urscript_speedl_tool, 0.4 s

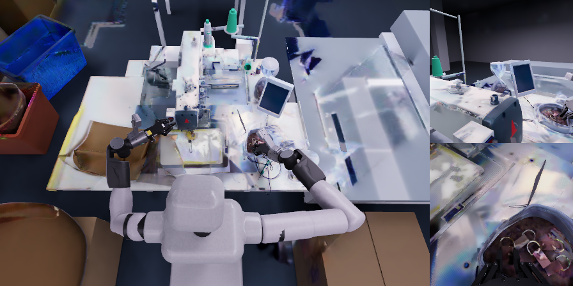R 231 1152 564, -44 70 57, 79 0 62, 15. L -193 977 608, 82 9 57, 57 0 -82, 19. Camera 1208, 1 89 45, 100 -1 0

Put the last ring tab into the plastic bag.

speedl(in_tool([-0.009, 0.000, 0.010, 0.00, 0.01, 0.00]), a=5) # right
rq_move(147) # right
speedl(in_tool([0.000, 0.000, 0.000, 0.00, 0.00, 0.00]), a=5) # left
rq_move(183) # left
